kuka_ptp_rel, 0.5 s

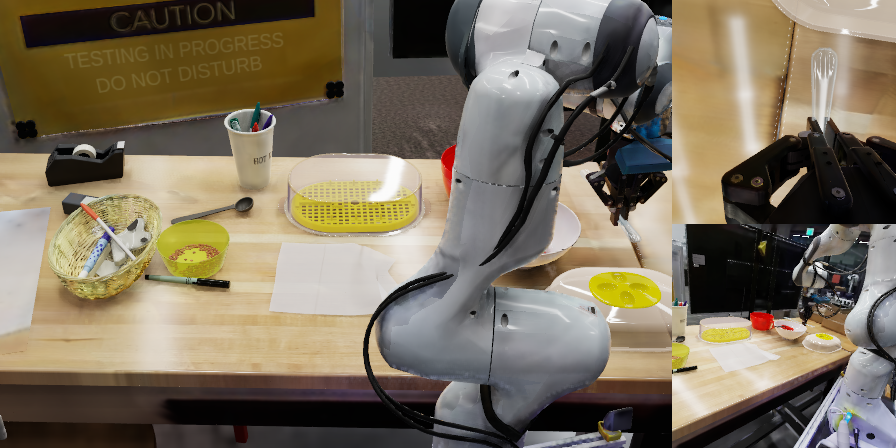R joints -23 13 -24 -120 7 132 -43, 387 -417 59, -2 0 -100, 15 99 0, 10. Camera -654 353 917, 78 -21 -59, -26 -97 0

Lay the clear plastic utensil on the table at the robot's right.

PTP_REL {A1 -0.35, A2 2.54, A3 0.61, A4 -0.63, A5 1.71, A6 2.99, A7 -0.88}
GRIP(0.0)
